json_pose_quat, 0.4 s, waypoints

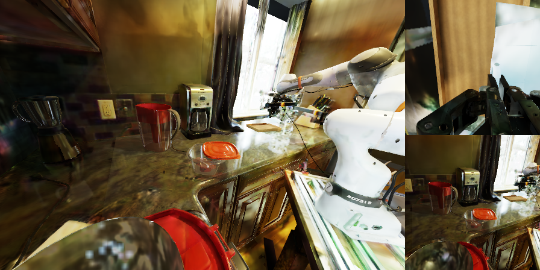R 735 185 125, 18 14 -97, -77 -59 -23, 9. Camera -503 376 363, 88 30 -37, 34 -94 4
{"arm": {"position": [0.735, 0.185, 0.125], "rotation": [0.105, -0.891, 0.439, -0.050], "gripper": 0.009}}

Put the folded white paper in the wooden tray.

{"arm": {"position": [0.789, 0.220, 0.068], "rotation": [0.124, -0.889, 0.436, -0.059], "gripper": 0.000}}
